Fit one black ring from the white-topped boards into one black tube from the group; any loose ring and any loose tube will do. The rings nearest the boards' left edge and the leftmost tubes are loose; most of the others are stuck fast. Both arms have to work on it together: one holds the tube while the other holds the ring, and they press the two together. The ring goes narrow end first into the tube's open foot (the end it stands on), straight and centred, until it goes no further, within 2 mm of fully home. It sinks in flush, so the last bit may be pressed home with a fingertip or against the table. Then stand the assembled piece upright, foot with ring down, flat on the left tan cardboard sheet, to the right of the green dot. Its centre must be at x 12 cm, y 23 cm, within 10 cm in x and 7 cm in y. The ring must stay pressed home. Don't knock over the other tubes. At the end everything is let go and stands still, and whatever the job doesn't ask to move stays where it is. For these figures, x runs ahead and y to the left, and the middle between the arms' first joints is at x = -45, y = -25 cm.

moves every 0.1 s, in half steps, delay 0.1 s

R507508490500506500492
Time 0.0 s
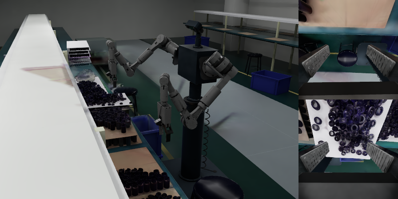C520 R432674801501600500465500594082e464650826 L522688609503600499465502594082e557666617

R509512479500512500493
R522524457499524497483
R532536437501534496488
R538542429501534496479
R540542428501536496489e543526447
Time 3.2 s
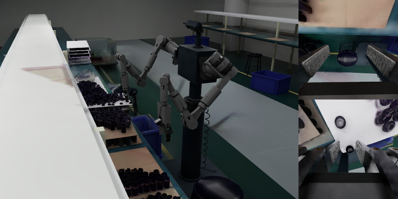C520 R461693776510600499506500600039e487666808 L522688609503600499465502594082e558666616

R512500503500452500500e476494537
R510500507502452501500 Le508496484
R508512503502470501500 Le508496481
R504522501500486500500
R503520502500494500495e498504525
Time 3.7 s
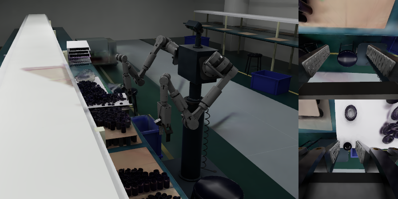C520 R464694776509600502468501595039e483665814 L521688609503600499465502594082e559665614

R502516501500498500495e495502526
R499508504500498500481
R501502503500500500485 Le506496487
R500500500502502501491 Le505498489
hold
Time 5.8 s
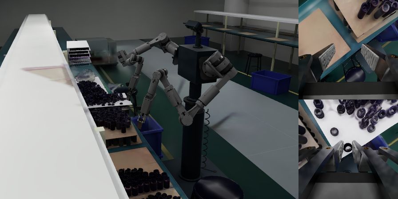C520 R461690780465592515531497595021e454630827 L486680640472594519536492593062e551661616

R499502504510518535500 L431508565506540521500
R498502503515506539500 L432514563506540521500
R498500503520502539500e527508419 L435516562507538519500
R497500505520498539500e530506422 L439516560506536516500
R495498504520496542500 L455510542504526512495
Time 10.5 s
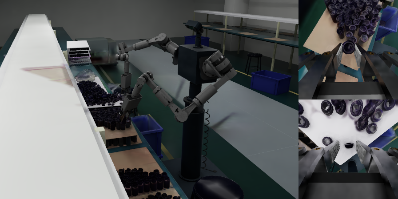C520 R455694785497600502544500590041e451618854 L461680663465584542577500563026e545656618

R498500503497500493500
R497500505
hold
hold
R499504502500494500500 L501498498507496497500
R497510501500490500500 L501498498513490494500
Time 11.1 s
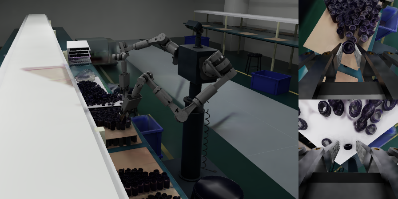C520 R455694785500600500541500591041e452617858 L461680664466583543577498564026e545657618

R494516501500486500500 L502498497524482489500
R493518503500482500500 L502496497534476484500
R498516503501490498494 L502496497539474480500
R501514503501498498494 L502494497541472482500
R500510500500500500494 L503494495541470482500
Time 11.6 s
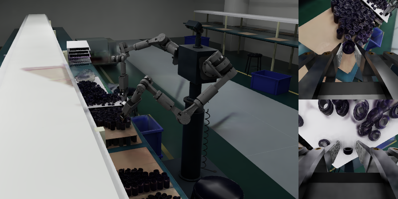C520 R453698786501600500532500595037e453618858 L462679663466574558560470574026e549660618

R500506500 L503496495541472482500
R500506500500500500484 L502496497541472482500
R500504500500500500484e496488502 L503496495542472480500
R500504500500500500491e496486502 L503496495541472482500
R501500506 L503496495541470482500
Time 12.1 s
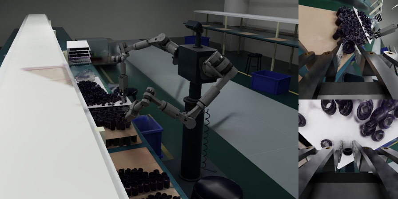C520 R453698784500600499532501595022e452617858 L462677662458552575528429565026e558668622

R509484508 L505496496542472480500
R502456497 L503496495541472482500
R496420478498500503506 L503496495541472482500
R492392461497500505500 L505498496541472482500e552528523
R489412423489500512500 L503498495541472482500e558526521
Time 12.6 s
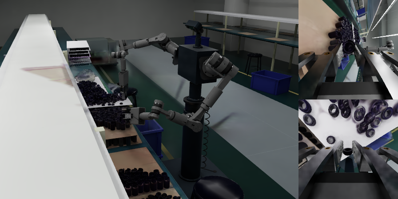C520 R454687783500600500533500595022e450613854 L463675661445531577500407538026e567675629

R486440390484500521500 L506500494539472480500
R490456381483498522500 L505498496539472480500
R491462376483498522500 L504498498541472482500
R492464375483498522500 L503498495541472482500e564518533
R492464375483498522500 L505498496541472482500e569516526
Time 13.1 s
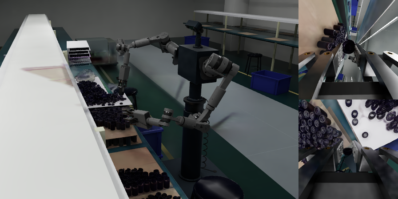C520 R450672754481597486531520593022e447609833 L463673660428513569478403495026e581682641

R494466376483500522500 L507502497539472480500
R494466376483500522500e518514404 L506500499540472479500
R494466376484498521500e524516406 L505498496541472482500e559506541
R495466377484498521500 L505498496541472482500e575502509
R494464376483500522500 L507504500539474480500
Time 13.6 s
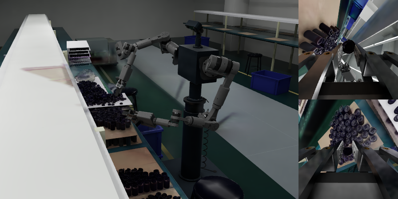C520 R446663720461587471525541588022e451611808 L463671657413504549468419450026e597684651

R495466377483500522500 L507502500538474482500
R495466377484498521500 L507500500537474481500e560494497
R494466379484500521500e547516418 L507500500535476483500e549494494
R499476382484500521500e556524419 L507502504524484489500
R510486384486498517500 L504502505513490492500
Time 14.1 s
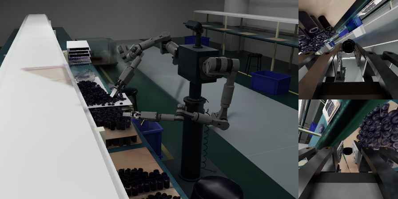C520 R442653686443570458515559579022e461612786 L464671656404506527474449418026e612683652

R523516415493500510500 L501500503508496496500e510498485
R539540442 Le507500471
R533538462
R522528474
R513518484 Le507498471
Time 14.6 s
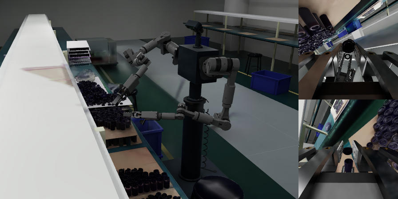C520 R448658668438564455510564576022e473616773 L464671656403507525475454415026e614683650

R511512491 Le507498464
R506506494
hold
hold
hold
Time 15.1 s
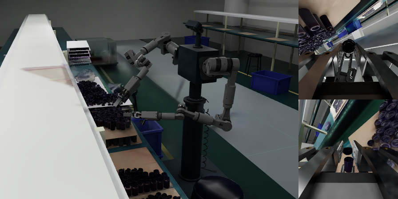C520 R450661666439565455511564576022e475617771 L464671656403507525475454415026e615683647

hold
hold
hold
hold
hold
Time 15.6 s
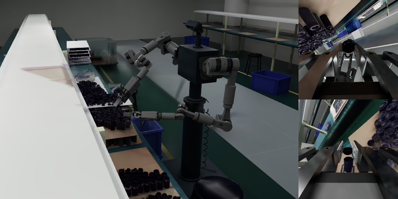C520 R450661666439565455511564576022e475617771 L464671656403507525475454415026e615683646

hold
R501504496
R503510492
R506518487
R507524483
R509520487
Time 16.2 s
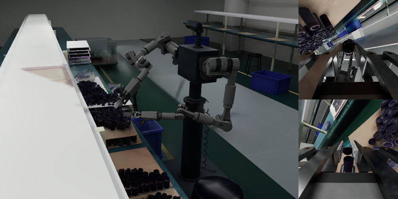C520 R450663664438564455510564576022e477618770 L464671656403507525475454415026e615683646

R511512491e507488490
R513508492e504484491
R510504492
R513504492
R513506492
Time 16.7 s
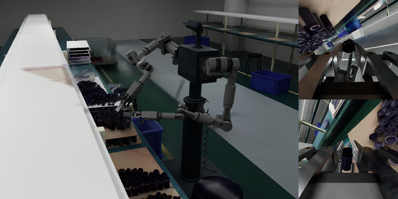C520 R453667662439565455511563577022e479617767 L464671656403507525475454415026e615683646

R513506492
R513506492
R512506493e503484492
R509504497e500480493
R504498498
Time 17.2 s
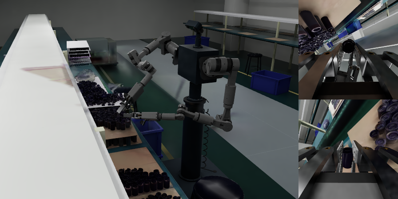C520 R455669660438564456512564576022e481616765 L464672656403508525475454415026e616683646

hold
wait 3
R501500498500500500514
R501500498500500500513
R500500500500498500509
hold
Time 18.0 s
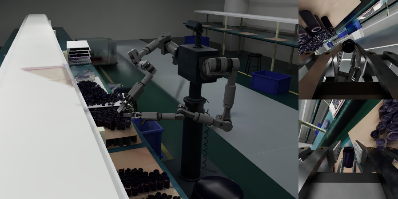C520 R455668660437564455510564576032e481614765 L464672656403508525475454415026e616683646

R496498502
R491496506e491482503
R486492510e484478506
R479488510
R482490509500502500479
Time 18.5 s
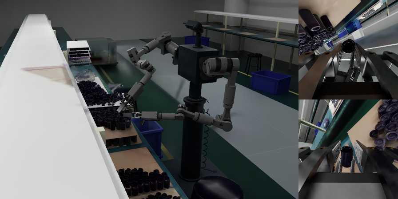C520 R454668661439565455511564576033e479612767 L464671656403507525475454415026e615683646

R486492507500502500479
R493496503500500500487
hold
R501500498
R504502498
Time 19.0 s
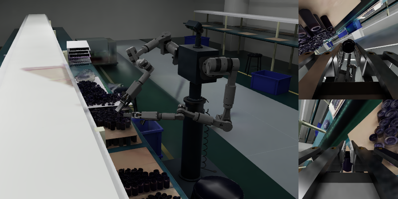C520 R452667662439565455511564576010e477612767 L464671656403507525475454415026e615683646

R507504497
R512506493
R510506492e508490491
R509506494e506488492
R509502494
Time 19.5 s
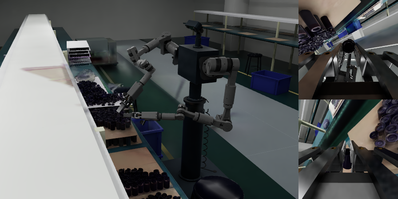C520 R454668661438565455511564576010e479611766 L464672656403507525475454415026e615683646

R509504494
R508504496
R507504497
R504502498
hold
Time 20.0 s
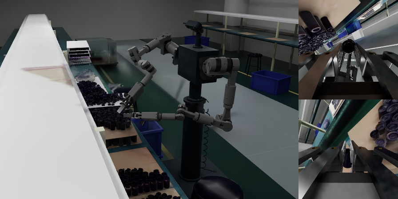C520 R455668660438564456511563576010e480611765 L464672656403508524475454415026e616683646

R497498501
R493496503
R488492507500500500506
R483488511500500500506e483482511
R477486513500500500520e480480513
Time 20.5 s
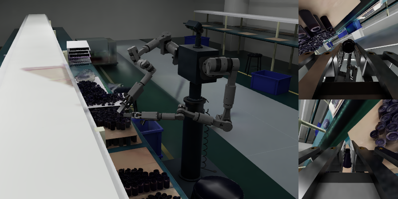C520 R455668661439565455511563577014e478610766 L464671656403507525475454415026e615683646

R471484514499500502518
R478488512499500502520
R482492509502500501511
R489496505500500500506
R497498501
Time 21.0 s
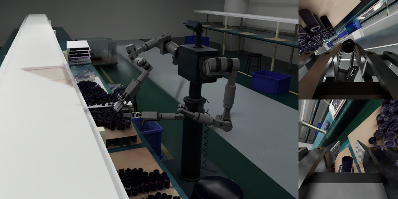C520 R450665663439565455511564576038e475607769 L464671656403507525475454415026e615683645

hold
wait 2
L502504489492502494500
L504508479485504490500
L506512458473508482500
L509520443462512475500e469484374
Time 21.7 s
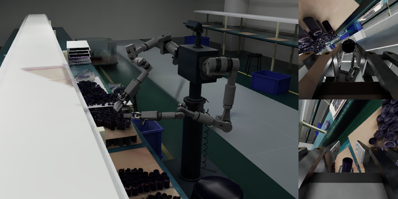C520 R450665663439565455510564576038e474607769 L466675652406520527466447422026e612681637

L509516432456514473500e457470351
L512522431452516471500
L509518432454514472500
L509518432453514469500
L508516431455514470500
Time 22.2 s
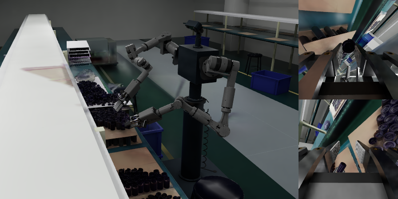C520 R450665663439565455510564576038e474607769 L469681635419553524442434451026e599673608

L508514431454516472500
L510518430455516470500
L508518431455514470500e423446461
L508518431454514472500e424454476
L507516435455516470500
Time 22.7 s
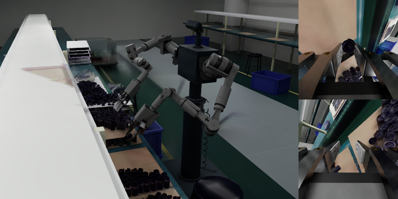C520 R450665663439565455510564576038e474607769 L473688614444583501417444493026e578656589

L508518433455514470500
L508518433455514470500
L511520433454516467500
L508518433455514470500
L508520433455514470500e455484518
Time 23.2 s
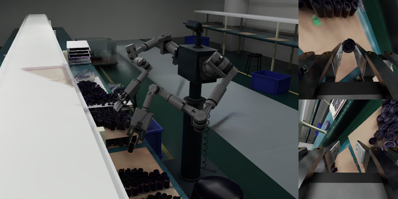C520 R450665663439565455510564576038e474607769 L477695595470590469406476524026e562646587

L511522433456516468500e458490523
L506542458470510480500
L503560478483504489500
L506558492493502493500
L501544498
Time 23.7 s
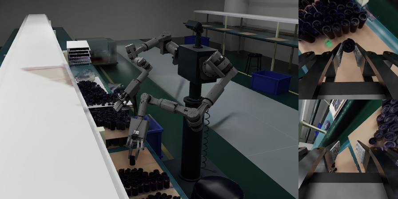C520 R450665663439565455510564576038e474607769 L479706584481584449406501535026e557645591

L503530499
L503520499
L500512500
L501508498
L501504498
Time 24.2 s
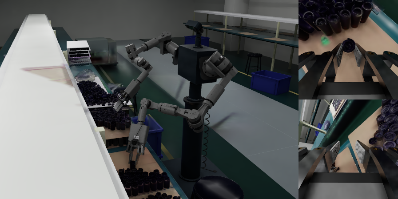C520 R450665663439565455510564576038e474607769 L479711585481584449406501535026e558647592

hold
hold
hold
L500500500500500500521
L500500500500500500521
L500500500500500500516
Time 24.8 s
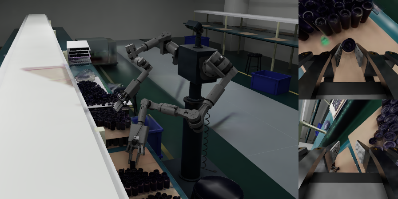C520 R450665663439565455510564576038e474607769 L479711584481584449406501535036e558647592

L500498500500500500505
L499490502
L501482503
L503464507
L502450511
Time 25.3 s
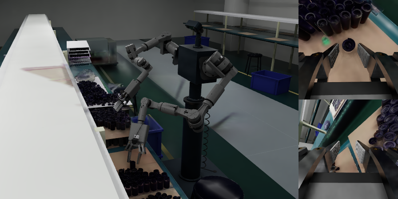C520 R450665663439565455510564576038e474607769 L480707585482584448406501535045e557646592

L503432521
L507422529
L503440524501500503505
L502462516501500503505
L502482508500500500505
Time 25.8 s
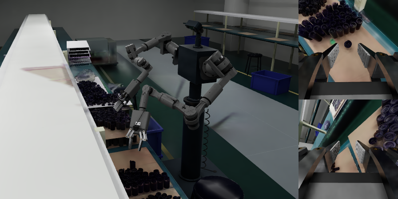C520 R450665663439565455510564576038e474607769 L481692590481584448406500535047e553643591

L498496503
hold
hold
hold
hold
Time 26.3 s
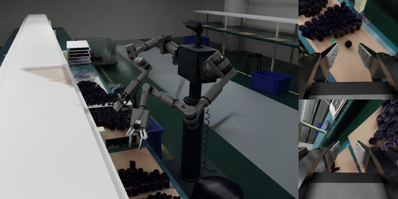C520 R450665663439565455510564576038e474607769 L481691591481584448406500534049e552642592

hold
hold
hold
hold
hold
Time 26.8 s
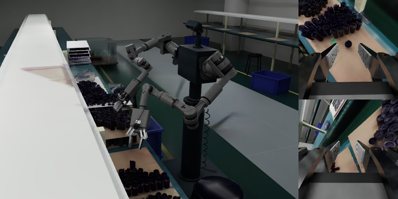C520 R450665663439565455510564576038e474607769 L481691591481584448406500534049e552642592

hold
hold
hold
hold
hold
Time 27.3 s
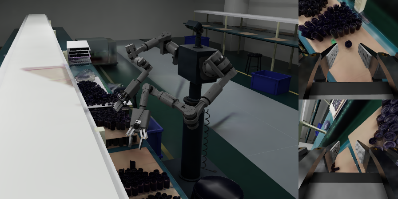C520 R450665663439565455510564576038e474607769 L481691591481584448406500534049e552642592

done
